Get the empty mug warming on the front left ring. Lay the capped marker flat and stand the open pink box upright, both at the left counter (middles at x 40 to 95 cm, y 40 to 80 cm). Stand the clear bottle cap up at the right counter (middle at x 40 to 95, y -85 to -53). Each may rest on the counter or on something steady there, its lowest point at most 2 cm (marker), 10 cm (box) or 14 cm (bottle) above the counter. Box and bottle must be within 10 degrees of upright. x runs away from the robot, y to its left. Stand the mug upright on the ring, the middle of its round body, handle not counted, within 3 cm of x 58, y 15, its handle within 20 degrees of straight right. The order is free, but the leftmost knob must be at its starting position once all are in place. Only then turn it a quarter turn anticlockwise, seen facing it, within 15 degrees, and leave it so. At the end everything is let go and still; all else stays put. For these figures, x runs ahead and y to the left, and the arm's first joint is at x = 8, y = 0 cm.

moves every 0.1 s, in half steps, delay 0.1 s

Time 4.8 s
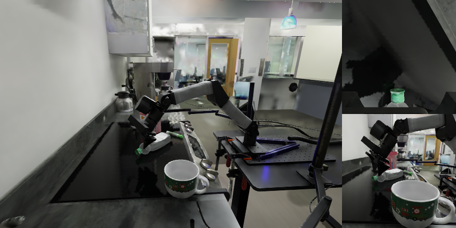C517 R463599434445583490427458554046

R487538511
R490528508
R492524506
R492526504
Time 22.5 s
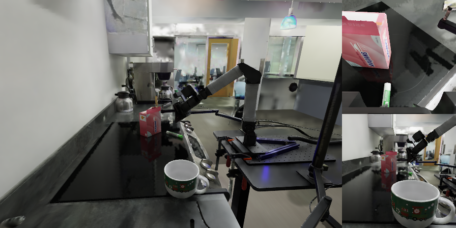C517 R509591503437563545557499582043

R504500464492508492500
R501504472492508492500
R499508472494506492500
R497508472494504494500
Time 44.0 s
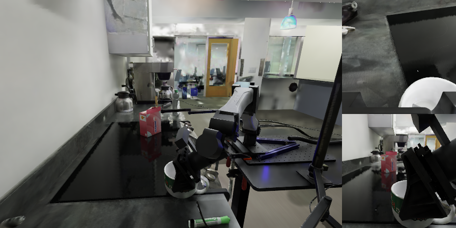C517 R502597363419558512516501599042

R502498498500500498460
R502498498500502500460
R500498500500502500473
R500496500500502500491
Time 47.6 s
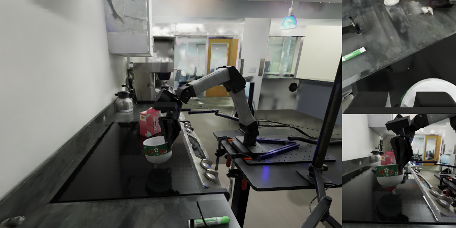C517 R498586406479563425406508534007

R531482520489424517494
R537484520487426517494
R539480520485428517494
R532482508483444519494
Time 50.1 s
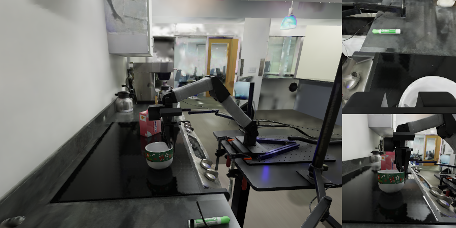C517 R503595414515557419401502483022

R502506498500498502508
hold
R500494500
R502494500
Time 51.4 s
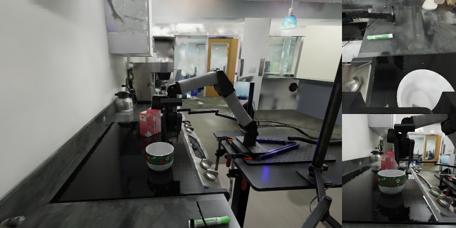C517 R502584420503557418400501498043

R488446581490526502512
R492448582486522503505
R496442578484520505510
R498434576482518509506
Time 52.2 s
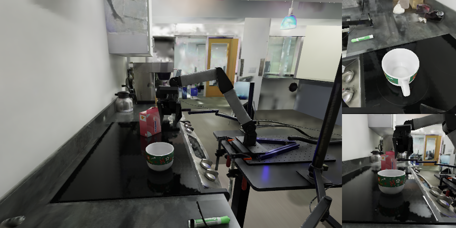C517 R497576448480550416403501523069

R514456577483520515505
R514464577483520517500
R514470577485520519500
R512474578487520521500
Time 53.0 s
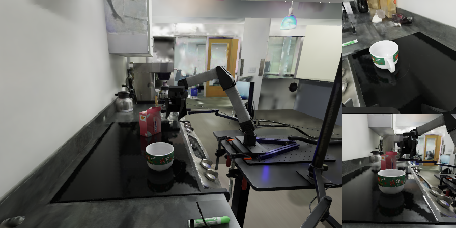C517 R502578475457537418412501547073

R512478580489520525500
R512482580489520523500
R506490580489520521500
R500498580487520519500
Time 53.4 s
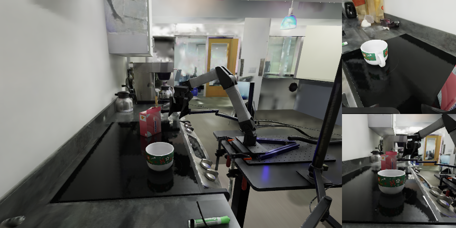C517 R505578489445531423418497558073

R488510579485520517500
R478520581483520515500
R464520578483520515500
R454516576483520515500
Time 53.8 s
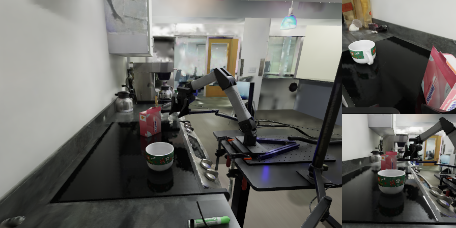C517 R503582503433522429426496568073

R444514573483518515500
R435514571483516513500
R431516572483516513500
R435514567485514511500
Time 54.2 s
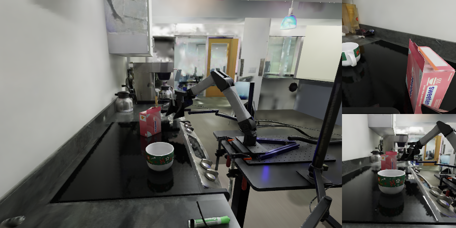C517 R496587511427515434433498574073

R453502552488510509500
R454492534491508510500
R457486518492506508500
R458488508494504508500
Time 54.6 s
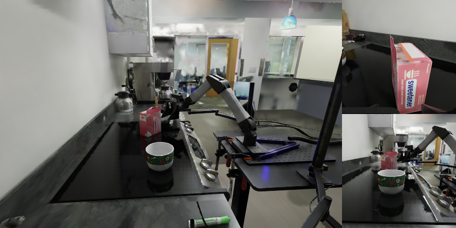C517 R487590519422509438438500578073

R462496506494504504500
R470498499
R476496497
R480490497
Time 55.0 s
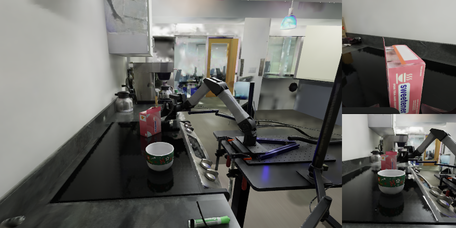C517 R483591518421507439439502579073

R480488497
R480490495
R480494493
R482496495
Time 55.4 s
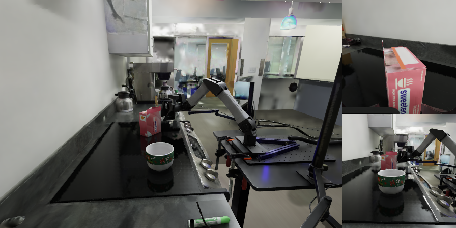C517 R481590516421506439439501579073

R488496501
R492496504
R494494508
R494494508
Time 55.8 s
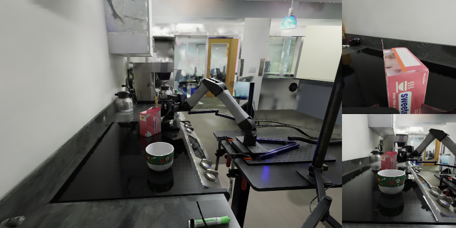C517 R480591515421507439439501579073

R494494508
R494496506
R498496504
R500498504
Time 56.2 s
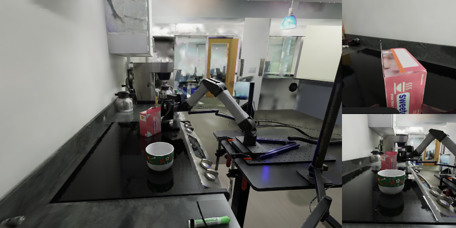C517 R479590516421506439439501579073

hold
hold
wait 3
R499500510
R495498520500502500500
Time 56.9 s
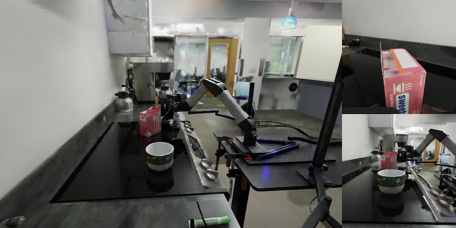C517 R479590516421506439439501579073

R489498515
R486500505
R490504500
R494508496
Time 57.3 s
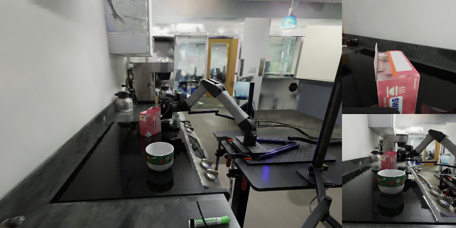C517 R477589518421505439439498579073

R492508490496498496500
R487508483496494496500
R481508473498494496500
R480506465498492496500
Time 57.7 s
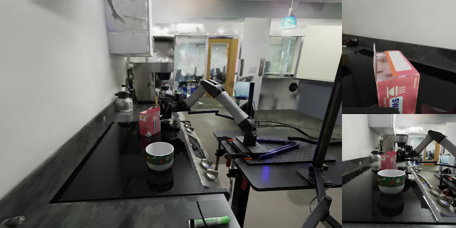C517 R475589518421505439439499579073

R482506465498494496500
R489506477
R493508484
R493510486
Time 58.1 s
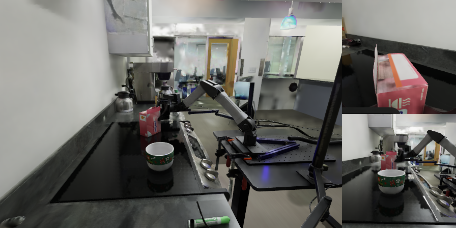C517 R472589514423505437436499577073

R491510482
R487508479498498496500
R487508477
R489506481
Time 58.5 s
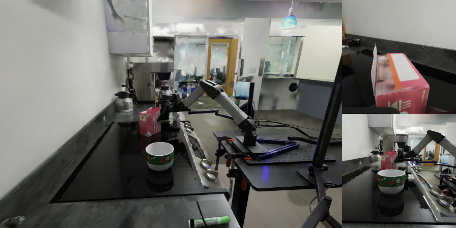C517 R471590513423506437436499577073

R493506484
R498504490
R498504492
R498504492
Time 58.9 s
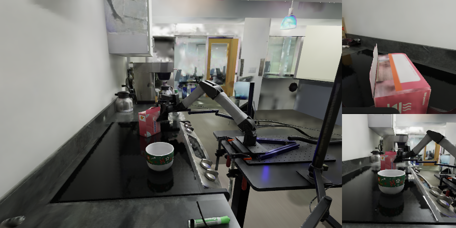C517 R470590511423506436436499577073

R498504492
R500504492
R500502494
R500504496
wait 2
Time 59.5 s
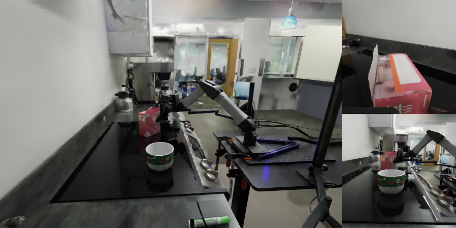C517 R470590510423506436436500577073

hold
R502502500498498498479
R502502500498498498479
R502502500498498500485
R502502502500500500489
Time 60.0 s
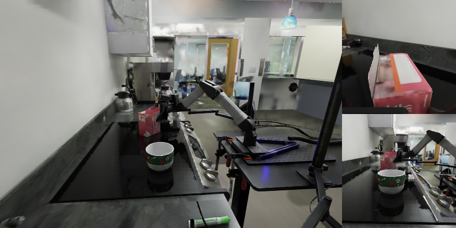C517 R470590510424506436436501577063

R502502500500500500489
R502502500500500500489
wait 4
R500484494
R498464490500498502490
R492452464500496506490
R485442441500496508490
R478436419503494514490
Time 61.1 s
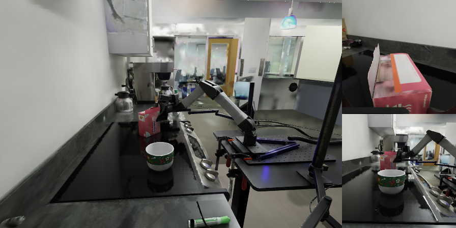C517 R470590509424506435435502576063

R475428405503492516490
R473420405503492520490
R476412415505496522490
R476406423507498526490
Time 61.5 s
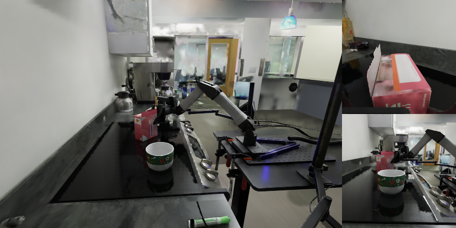C517 R466590494428504431431503572062

R476400427507500528490
R476398427507502528490
R478398425507502526490
R480400425507504524490
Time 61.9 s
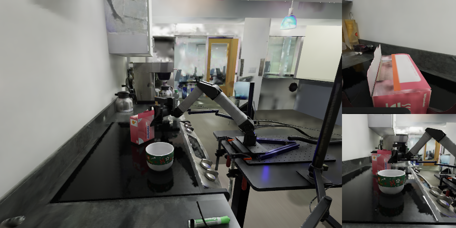C517 R463587478431501428428501569062

R480402425507504524490
R482406425507506522490
R482410425505506520490
R486414425505508518490
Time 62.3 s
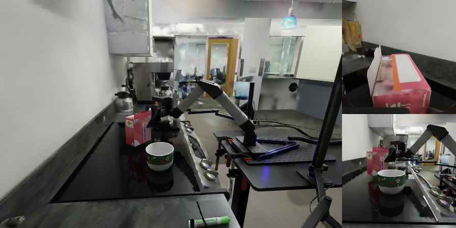C517 R461583464432500427427499568062

R486416425505510516490
R488420424505510514490
R488420426505510512490
R488424428505512512490
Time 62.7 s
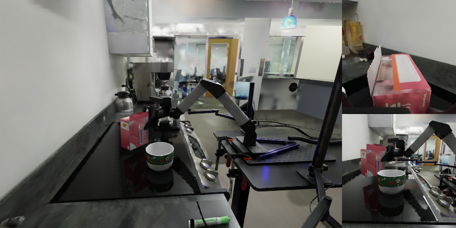C517 R459581451431501427427499569062

R488426428502512510490
R488428428502512510490
R488428428502512510490
R488424428502512510490
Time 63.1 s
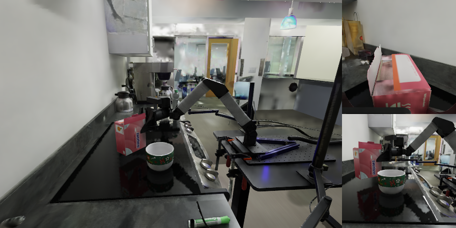C517 R458580437430503428428501570062

R488416428502512510490
R486408429503512514490
R482400429501510516490
R482396429501510518490
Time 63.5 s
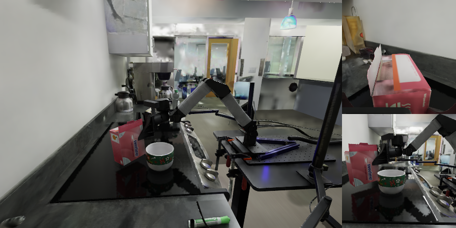C517 R458582421429508430430504571062

R484400429499510518490
R488410428499510516490
R492420426499510514490
R494428426499510512490
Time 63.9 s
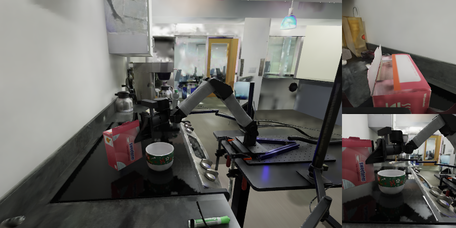C517 R457579409429508430430502572062

R494436426497510510490
R494446428497510510490
R496456428496510508490
R498470428496510506490
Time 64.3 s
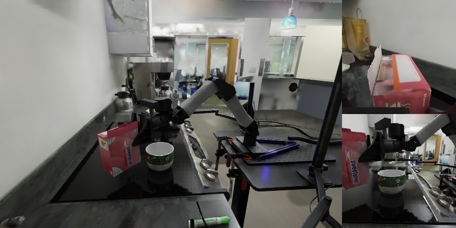C517 R458574393428507431431501572062

R500482428496510504490
R502486428496508504490
R504484426496508504490
R504480428496508506490
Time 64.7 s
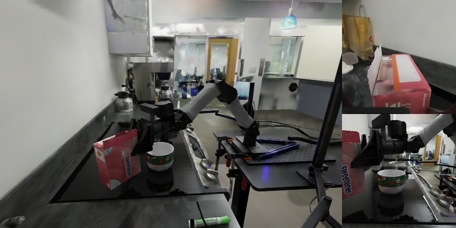C517 R461579380428509432432501573061

R506476428494508506490
R508476427494508508490
R508478427494508508490
R508480427494506508490
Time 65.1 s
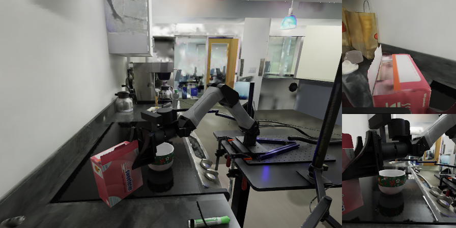C517 R464582368427510432432501573061

R508480427494506508490
R510480429492506506490
R510478429492508506490
R511478431492508506490
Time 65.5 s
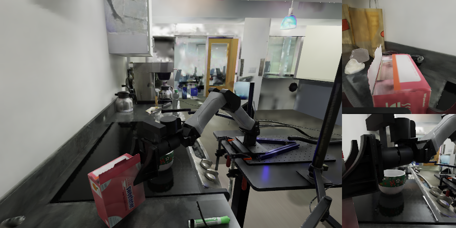C517 R469587354428510432432501573061

R507476438492506506490
R504472450492506506490
R497478470494506506490
R491480486494508506490
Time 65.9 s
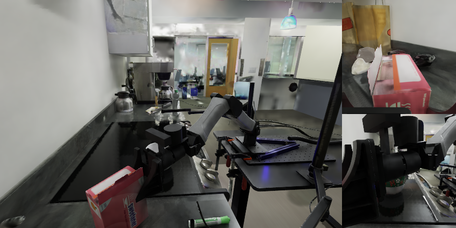C517 R472590344428510432431501573061

R490482493494508506490
R488482495492506508490
R490486495494506508490
R494492494494504506490
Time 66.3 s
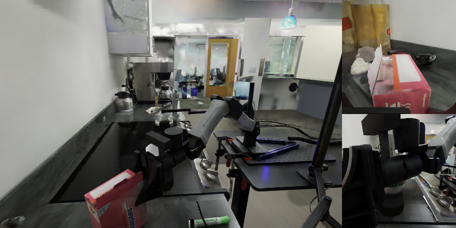C517 R471591343427509433432501574061

R494496494496504506490
R496500496496502504490
R496502496
R496500498
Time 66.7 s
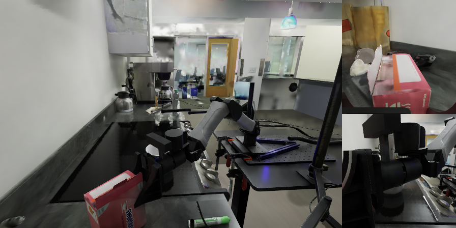C517 R471591343426507433433501574061

hold
hold
hold
hold
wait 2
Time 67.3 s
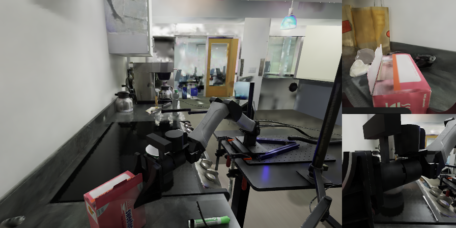C517 R471592343426506433433501574061

hold
hold
hold
hold
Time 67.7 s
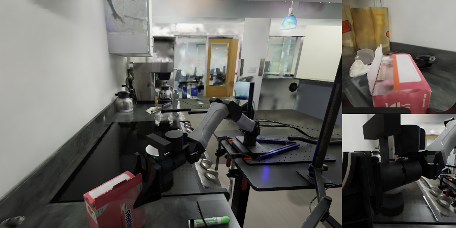C517 R470592343426506433433502574061

hold
R500498500500502500514
R500498500500502500514
R500498500500500500511
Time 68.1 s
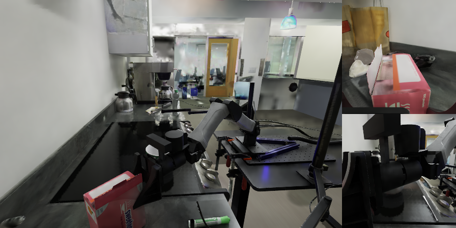C517 R470592343425506434434501575069

hold
R502496498
R502496498
R502496498
R516492509
R529490523
R550486542
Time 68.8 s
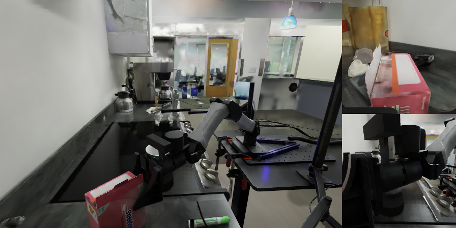C517 R471594343425508434434501575074

R561456551
R561412551491500512500
R556380545485500519500
R558380543487506513500
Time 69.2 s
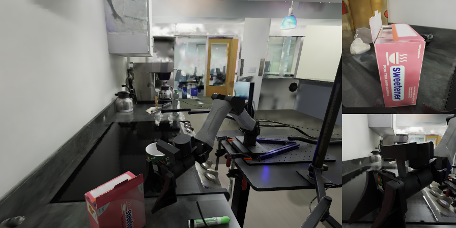C517 R482603353426518435434501575074

R562402543492510502500
R568432545498516490493
R571456549501520480493
R573478556507522472500
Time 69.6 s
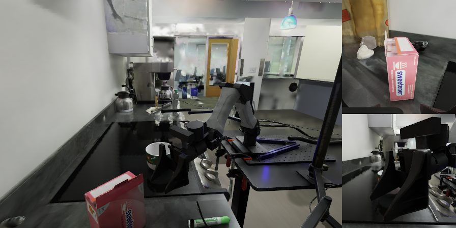C517 R492592358424518437437502577067

R575492562508524466500
R575498566510526463495
R577502568512528463495
R582504570512528461500
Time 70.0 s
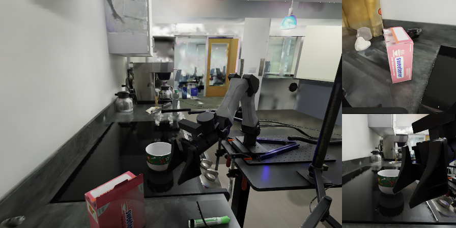C517 R504591366422535447446507584060

R584508572514528461500
R586512576514528461500
R586514576514528461500
R588516578516528461500
